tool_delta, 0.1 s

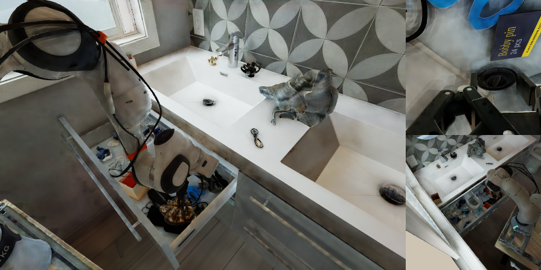R 39 680 438, 50 86 7, -14 0 99, 48. Camera 434, -3 69 73, 100 5 0

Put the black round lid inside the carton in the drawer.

R500497470501501499492
